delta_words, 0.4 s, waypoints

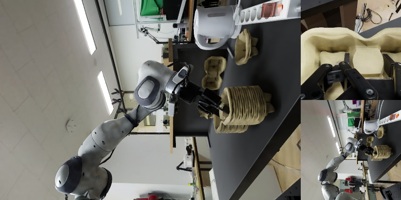R 620 187 -32, -15 82 55, 97 0 26, 57. Camera 298, 99 -11 -13, 11 99 0

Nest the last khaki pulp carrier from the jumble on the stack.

R right 1 down 7 near 3 tipnear 1 cw 1 tipright 1 open 25
